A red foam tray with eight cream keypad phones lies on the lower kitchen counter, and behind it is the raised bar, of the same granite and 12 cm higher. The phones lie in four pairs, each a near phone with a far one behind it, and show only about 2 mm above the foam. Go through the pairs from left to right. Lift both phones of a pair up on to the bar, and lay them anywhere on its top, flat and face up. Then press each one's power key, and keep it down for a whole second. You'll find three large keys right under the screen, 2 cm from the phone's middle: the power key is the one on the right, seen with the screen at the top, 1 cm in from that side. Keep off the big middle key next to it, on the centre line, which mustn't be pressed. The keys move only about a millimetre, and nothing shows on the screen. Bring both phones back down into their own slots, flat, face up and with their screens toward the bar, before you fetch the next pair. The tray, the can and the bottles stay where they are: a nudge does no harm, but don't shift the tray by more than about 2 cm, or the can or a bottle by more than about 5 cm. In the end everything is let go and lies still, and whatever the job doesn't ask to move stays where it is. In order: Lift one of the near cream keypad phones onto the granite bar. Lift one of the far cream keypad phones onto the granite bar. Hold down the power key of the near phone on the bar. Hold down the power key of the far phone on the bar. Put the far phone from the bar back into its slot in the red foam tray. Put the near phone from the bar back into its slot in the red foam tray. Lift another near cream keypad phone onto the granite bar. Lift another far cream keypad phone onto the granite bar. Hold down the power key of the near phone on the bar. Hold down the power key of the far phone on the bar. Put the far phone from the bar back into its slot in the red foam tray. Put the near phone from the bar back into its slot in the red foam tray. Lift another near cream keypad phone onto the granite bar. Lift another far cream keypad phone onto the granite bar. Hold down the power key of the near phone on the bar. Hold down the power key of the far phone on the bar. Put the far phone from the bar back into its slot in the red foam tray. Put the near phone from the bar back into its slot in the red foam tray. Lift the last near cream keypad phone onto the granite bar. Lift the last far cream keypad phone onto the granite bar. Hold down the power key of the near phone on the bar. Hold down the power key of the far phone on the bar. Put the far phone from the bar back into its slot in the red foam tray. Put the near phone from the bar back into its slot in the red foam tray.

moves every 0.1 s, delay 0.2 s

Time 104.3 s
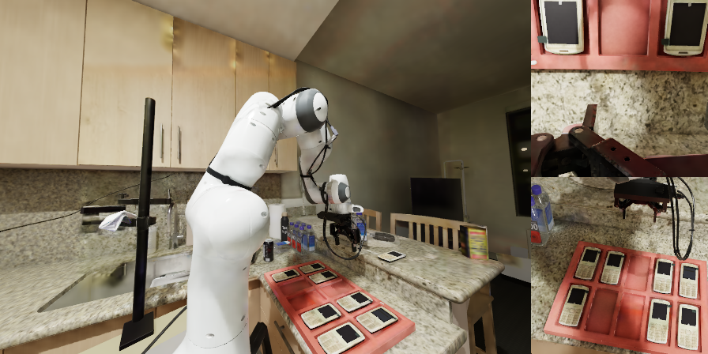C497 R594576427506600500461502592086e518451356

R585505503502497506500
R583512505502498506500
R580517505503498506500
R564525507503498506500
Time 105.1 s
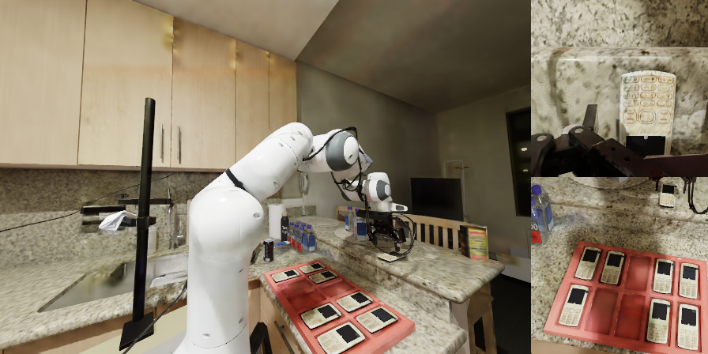C497 R637577424503600497460504592086e539477361

R502516507503498504500
R500508506503498504500
R499504506503497504500
R498503505503497504500
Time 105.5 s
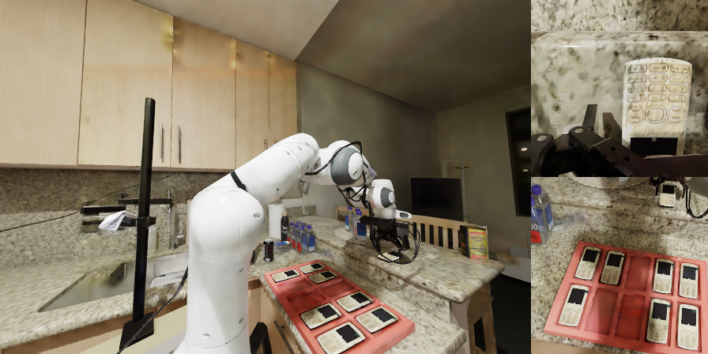C497 R640584425503600498460503592086e542486362

R497503505503498504500
R496503504503498504500
R496504504503498504500
R497503503503498503500
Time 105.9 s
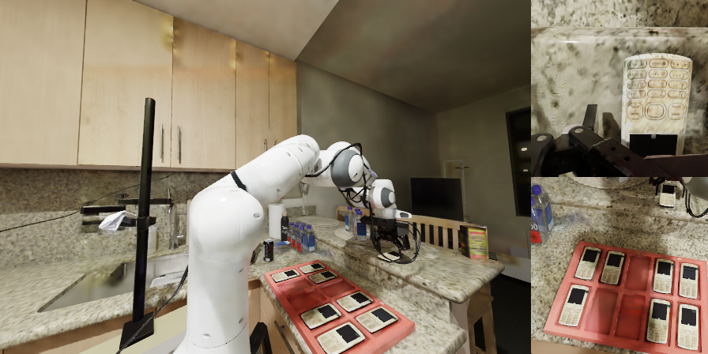C497 R641584425503600498460503592086e542487362

R498503502502499502500
hold
hold
hold
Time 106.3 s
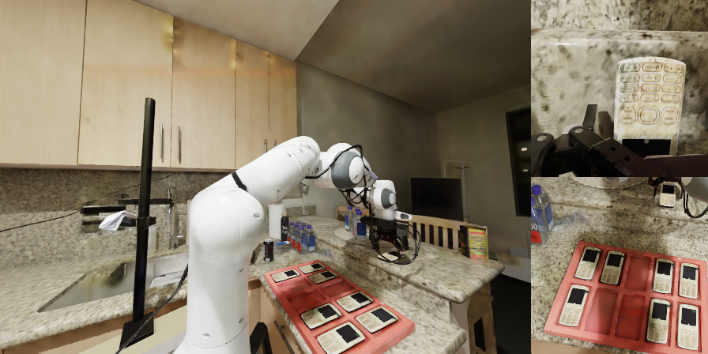C497 R640585426500600500458500591086e543488363

hold
hold
hold
hold
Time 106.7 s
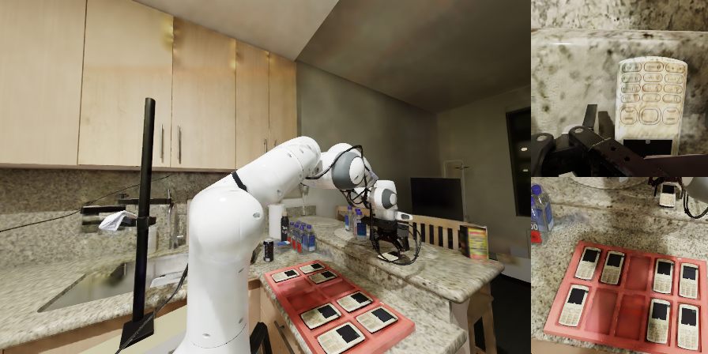C497 R640585426500600501458499591086e543488362

hold
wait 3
R500499499500500500460
R500499499500500500460
R500500499500500500460
